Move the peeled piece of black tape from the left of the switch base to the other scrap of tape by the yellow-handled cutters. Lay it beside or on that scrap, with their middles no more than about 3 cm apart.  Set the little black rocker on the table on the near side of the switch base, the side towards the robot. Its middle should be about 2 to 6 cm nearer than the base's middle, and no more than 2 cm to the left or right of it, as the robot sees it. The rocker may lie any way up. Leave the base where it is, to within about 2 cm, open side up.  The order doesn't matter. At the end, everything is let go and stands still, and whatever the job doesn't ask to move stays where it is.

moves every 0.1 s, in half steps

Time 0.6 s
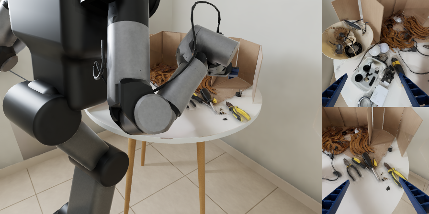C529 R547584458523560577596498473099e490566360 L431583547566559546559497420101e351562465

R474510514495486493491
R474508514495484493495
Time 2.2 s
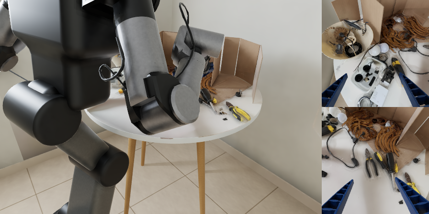C529 R528591468503569573597480514082e502563360 L431583547566559546559497420101e351562465

R476512514493486493495
R474508514495484495500e533490507
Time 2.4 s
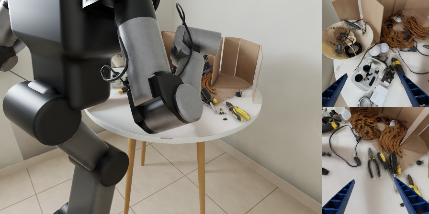C529 R525592470501570571596478520080e504563361 L431583547566559546559497420101e351562465

R482506511497486494500e533486501
R482510511495488495495
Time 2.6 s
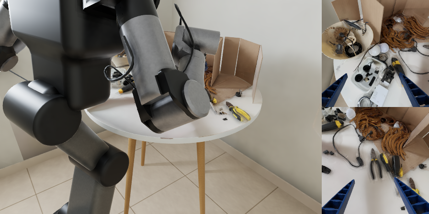C529 R523593471499571570594477524079e507561362 L431583547566559546559497420101e351562465

R478510514495486495495
R476510514495484493500
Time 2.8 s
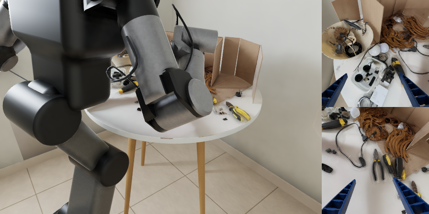C529 R521594472497572569592475529075e509561363 L431583547566559546559497420101e351562465

R478510514493484493500e537490516
R483506511495488495500e536486510
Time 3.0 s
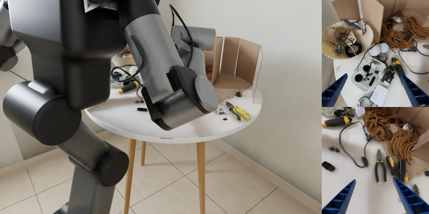C529 R519595473495574567590474535075e512561365 L431583547566559546559497420101e351562465

R485506510495488495495
R480510511495484495495
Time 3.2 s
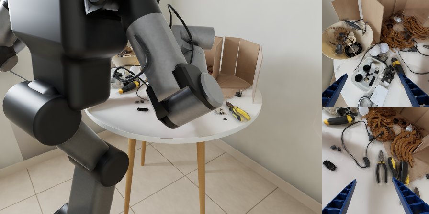C529 R517595474493575566588473539072e515560366 L431583547566559546559497420101e351562465

R478510514495482493500
R476512512493484493500
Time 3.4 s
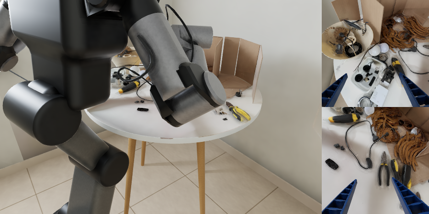C529 R514597476491577564585472545071e517560369 L431583547566559546559497420101e351562465

R485506510495490495500e532484513
R485506510497488494495e537480514
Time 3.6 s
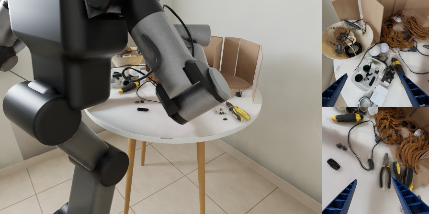C529 R513597477490578562583471548070e520559371 L431583547566559546559497420101e351562465

R483512511495484493495
R478512514493482493500
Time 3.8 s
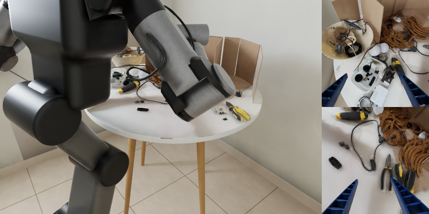C529 R511599478488579560579471554066e522558373 L431583547566559546559497420101e351562465

R478510514495484493500
R476508516495482493500e532486533
